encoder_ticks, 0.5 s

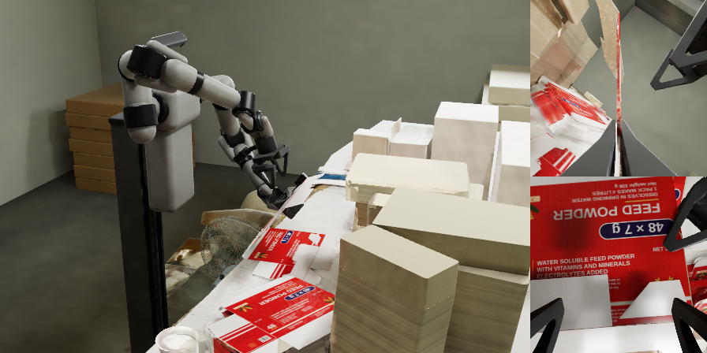R joints -104 49 -101 -111 -28 -23 -43, 383 -83 230, 29 8 -95, 4 99 10, 85. L joints 1 43 -43 -103 73 -16 -55, 393 -7 138, 37 -81 45, -80 -2 61, 3. Camera 926 -1647 841, -33 88 -34, 94 35 0
868,2608,902,791,1730,1790,1558,85,2055,2538,1559,874,2884,1862,1418,3

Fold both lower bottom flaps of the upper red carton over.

848,2648,897,785,1720,1746,1571,86,2040,2624,1542,807,3001,1952,1540,0
